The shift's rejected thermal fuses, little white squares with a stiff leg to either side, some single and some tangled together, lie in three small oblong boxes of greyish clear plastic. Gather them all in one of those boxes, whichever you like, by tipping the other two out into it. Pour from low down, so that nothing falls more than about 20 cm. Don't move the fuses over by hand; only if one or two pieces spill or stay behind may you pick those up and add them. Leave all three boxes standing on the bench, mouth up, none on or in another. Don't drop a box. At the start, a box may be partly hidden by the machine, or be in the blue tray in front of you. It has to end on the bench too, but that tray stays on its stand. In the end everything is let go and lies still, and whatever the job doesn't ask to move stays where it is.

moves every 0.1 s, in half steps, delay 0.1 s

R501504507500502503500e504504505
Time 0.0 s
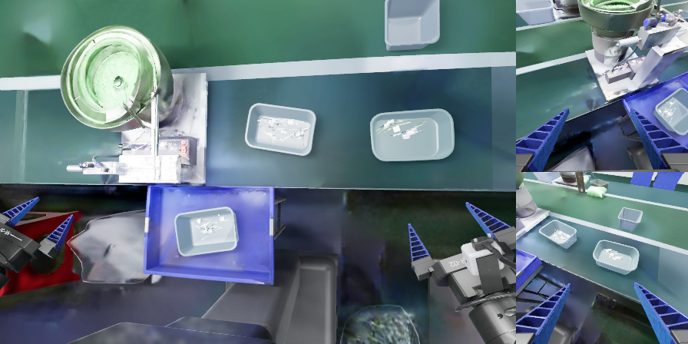C578 R551664233468558575592498540104e550607122 L345665231531559575593498463103e350611120

R507516526501506507500e514516519
R513534552502512514500e527530540
R516552573500518521500e537540561
R519566589497520521500e543544580
R523574599494520518500e543540592
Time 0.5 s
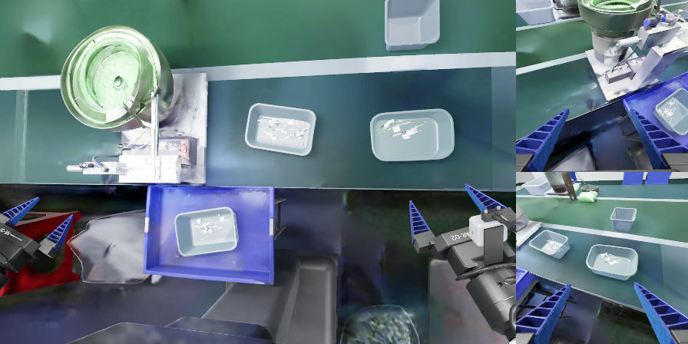C578 R553672245469554578595510530104e556612131 L345665231531559575593498463103e350611120

R528576603493520514500e541534602
R537572598492520509500e535522605
R546562590494520502500e530510599
R557546581495518497500e523500591
R558532566496516493500e517494575
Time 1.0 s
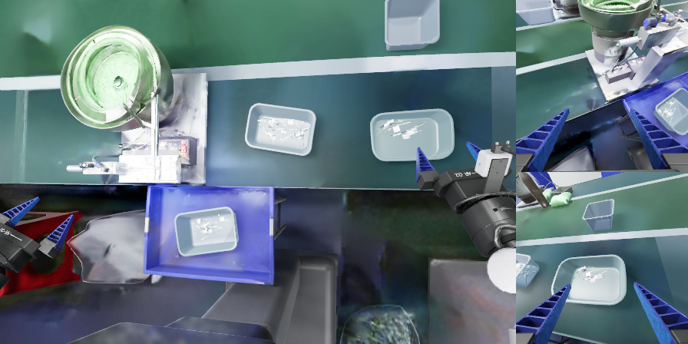C578 R562689270479556580597519512104e565619154 L345665231531559575593498463103e350611120

R552516550498512491500e512492556
R532508528499508493500e505494533
R516502512e503496513
R504502502
hold
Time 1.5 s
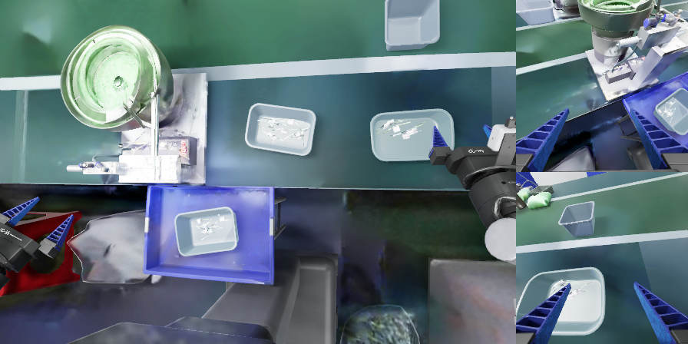C578 R571692278488558581599515504104e567618165 L345665231531559575593498463103e350611120

hold
hold
R501510502500498500468
R498522501500498500468
R496530501498500501480
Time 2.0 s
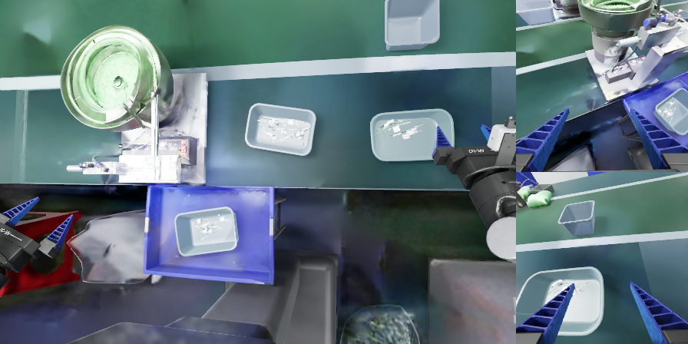C578 R571693279488558581599514505083e566619165 L345665231531559575593498463103e350611120

R496522501
R496522501500498500471
R494526500500498500471
R494528500500500503483
R496524501500500500483
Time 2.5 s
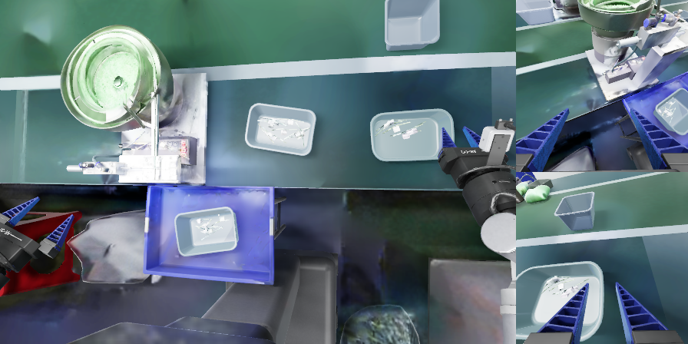C578 R570699279487558580599514505045e564624167 L345665231531559575593498463103e350611120

R497524503500500500485
R498514501500500500463
R499506498500500503471
R500500500500500500485
hold
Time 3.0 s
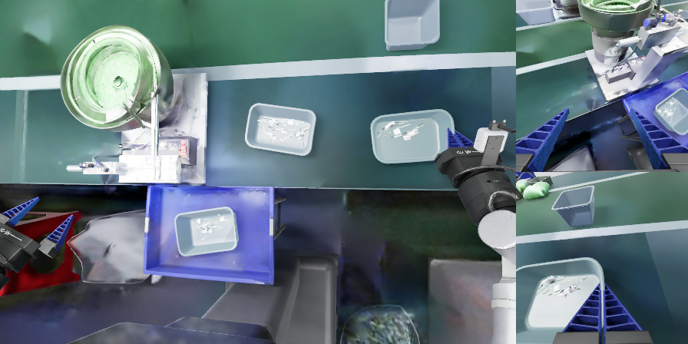C578 R570703279487558580599515506005e562628168 L345665231531559575593498463103e350611120

hold
hold
R498480501
R498460501
R474442528500494500496
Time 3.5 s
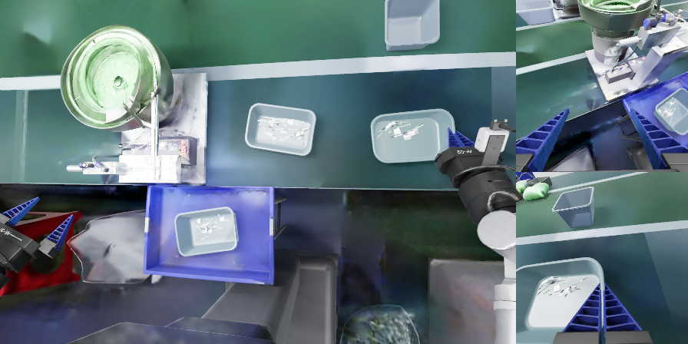C578 R570700279487558580599515505005e563625168 L345665231531559575593498463103e350611120

R445438550500488500496
R431430567502486499496
R433432566502486499496
R433432566502486499496
R433434566500486500496
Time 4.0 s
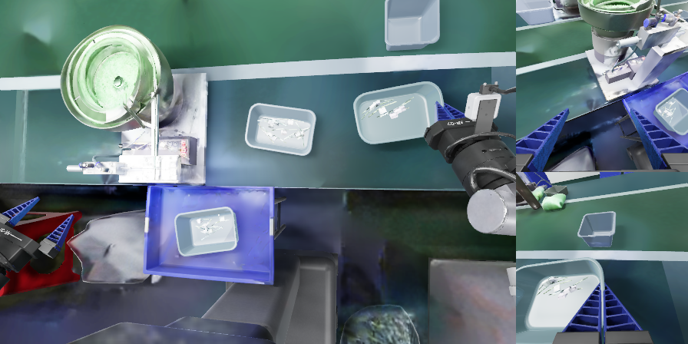C578 R557685292480558579598515514005e568615177 L345665231531559575593498463103e350611120

R433432566500486500496
R437434565501488502496
R439432567502488499496
R436434566500488500496
R460458540501492502496
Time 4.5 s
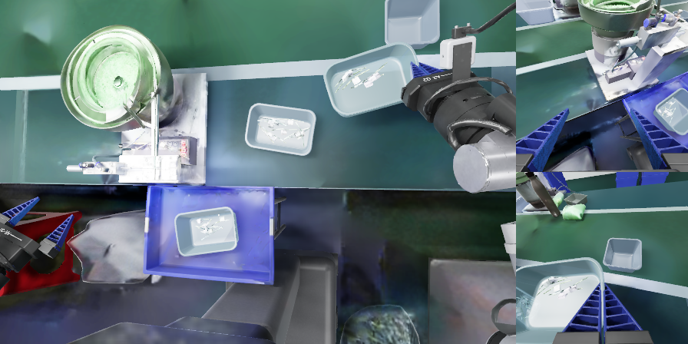C578 R540668309471559576596515525005e566612191 L345665231531559575593498463103e350611120

R489486515
R503504500
hold
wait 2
R483498502502492493496e498498504
R437494507510472472496e494494518
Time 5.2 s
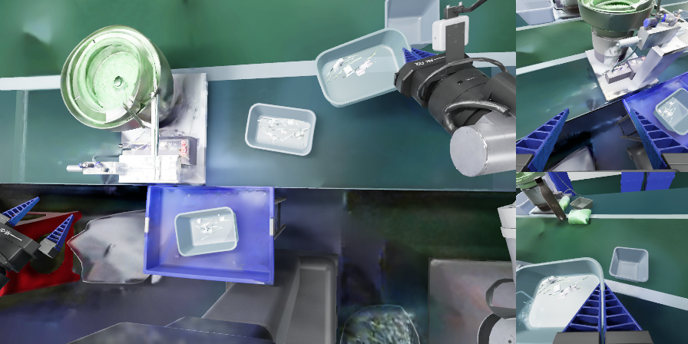C578 R537665312469558575595514528005e564611196 L345665231531559575593498463103e350611120

R379484513523444451496e488490535
R331472509536422434496e481486548
R309464499544412425496e475482554
R304460485549408425496e473476555
R322460472549416434496e475474548
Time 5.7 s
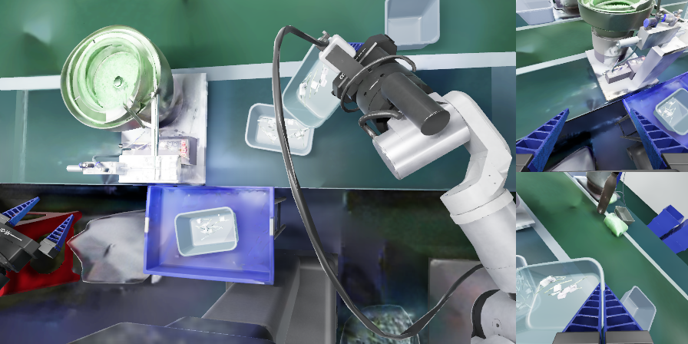C578 R502660313457558570555455571005e560608205 L345665231531559575593498463103e350611120

R362468466542434448496e480476535
R413480473526458469496e487484522
R463492487511482488496e495492510
R490498498
hold
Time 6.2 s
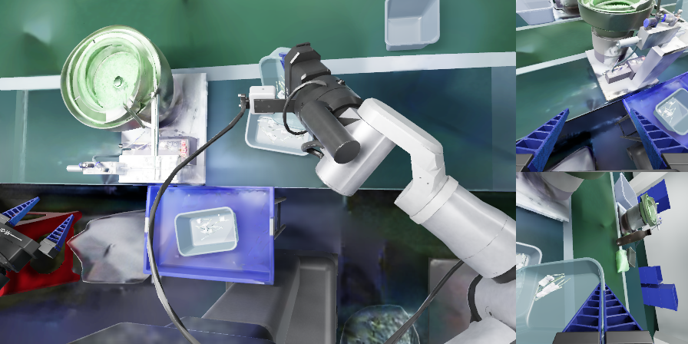C578 R478654308448556564506427568005e556604212 L345665231531559575593498463103e350611120

hold
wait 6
R492498494508496493496
R481494487517490486496
R478498484515490487496
R480500483514492488496
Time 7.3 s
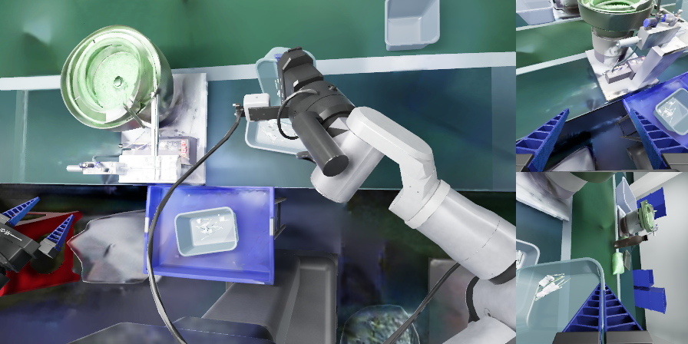C578 R475653307449554567498422562005e556605212 L345665231531559575593498463103e350611120

R481502482517492486496
R479502479517490486496
R480504477515492487496
R482506479518492487496
R479508476516492488496
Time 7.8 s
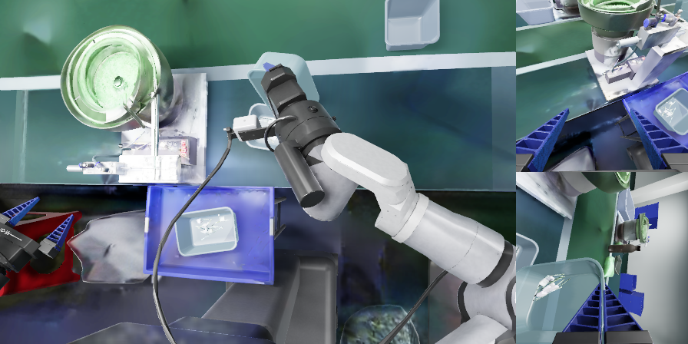C578 R470653303450550571483414548005e556610211 L345665231531559575593498463103e350611120

R490508485509496492496
R490506485509496492496
R490508482514496488496
R483510475514494488496
R487510479511496491496
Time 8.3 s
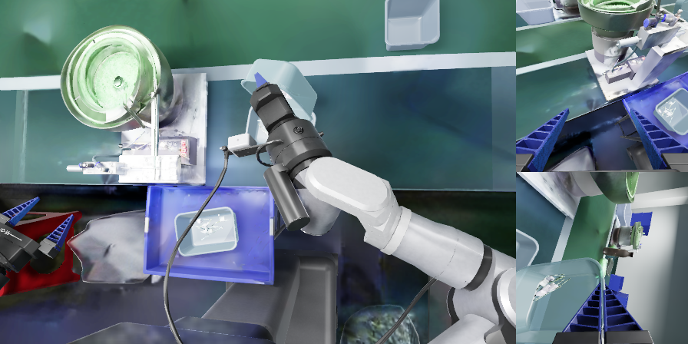C578 R466654298450545574473411536005e555616209 L345665231531559575593498463103e350611120

R489506478511496491496
R487504476514496488496
R485504473514494488496
R487506476511496491496
R492506478512496492496
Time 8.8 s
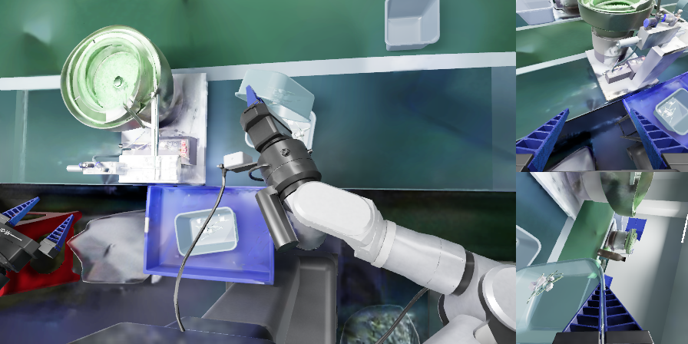C578 R462654293451540577463410523005e553621206 L345665231531559575593498463103e350611120

R489508475513496491496
R489510472515496490496
R488508474513496491496
R492510475512498490496
R490510474515498490496
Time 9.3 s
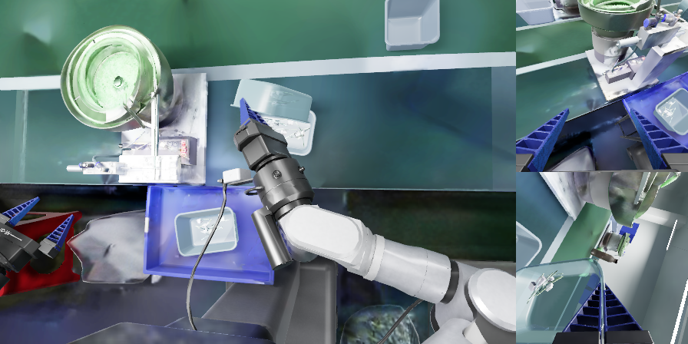C578 R459655287451533580455411509005e552627202 L345665231531559575593498463103e350611120

R491512471515496490496
R492514473513496491496
R490512474515496493496
R492516473516496491496
R495518473515498490496
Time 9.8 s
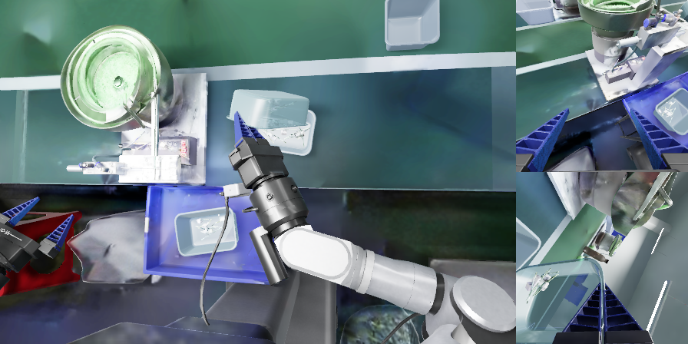C578 R456656280450524583448415494005e551634196 L345665231531559575593498463103e350611120

R496518477511498491496
R496518477513498491496
R496518477516498491496
R496524474515498493496
R499520480513500494496
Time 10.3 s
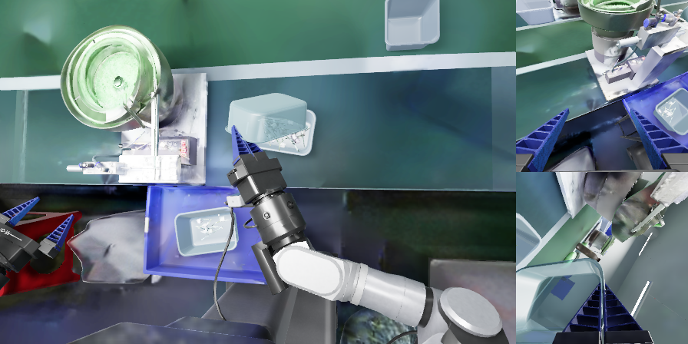C578 R454658274449515585442421480005e549639189 L345665231531559575593498463103e350611120

R499522480512500492496
R497522479516498491496
R497524476516498491496
R499526477515500493496
R521500500495500504496
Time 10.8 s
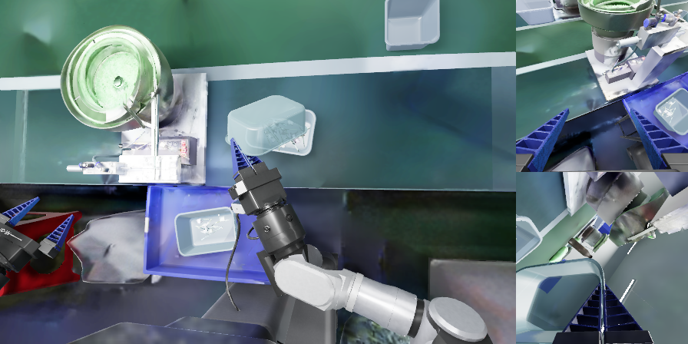C578 R453662269449505586438428467005e547642184 L345665231531559575593498463103e350611120

R544478520476502515496
R553450531475502519496
R549450529476500521496
R550450530477500520496
R550452530475500519496
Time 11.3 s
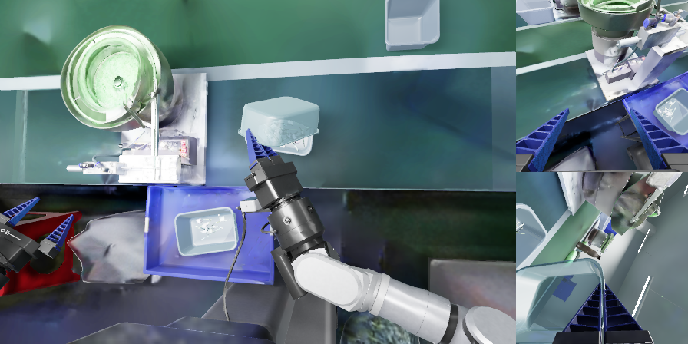C578 R463656273448515584450415484005e556631185 L345665231531559575593498463103e350611120

R550452530476500518496
R550452530478502517496
R550454530476502518496
R552452532475500519496
R556452534476500518496
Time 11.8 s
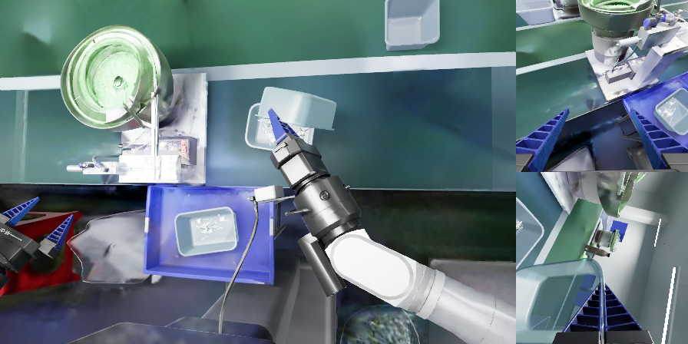C578 R476645280444526579467406507005e567611189 L345665231531559575593498463103e350611120

R560452535476502518496
R538472523487502509496
R516488512
hold
R504502502
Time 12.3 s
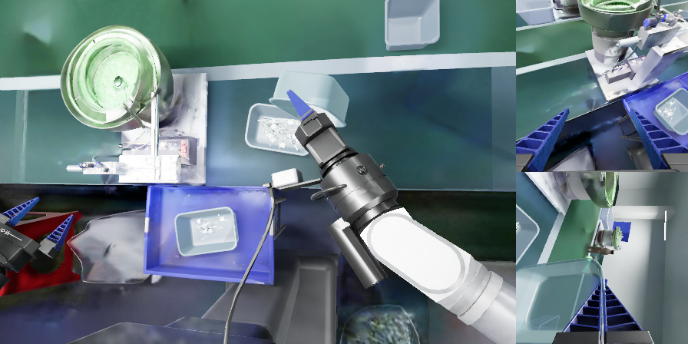C578 R484638285441530575476405519005e570596188 L345665231531559575593498463103e350611120

R504502502
R504502502
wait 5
R505500509497506505496e498508501
R526504533488520523496e496530501
R557512562477540549496e492560497
R596530583467560571496e485586489
